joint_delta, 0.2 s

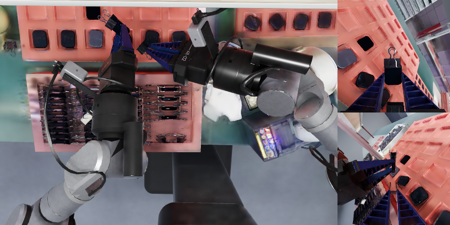R joints -37 -29 44 -94 -85 33 -99, 379 134 194, 26 92 -30, 67 -40 -63, 14. L joints 0 36 -29 -136 -20 66 -21, 412 202 199, 88 7 -47, 43 -51 74, 34. Camera 368 92 788, -22 0 -97, 1 -100 0

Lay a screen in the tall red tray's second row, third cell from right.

R504462513456500528451486 L500501500499500498500486
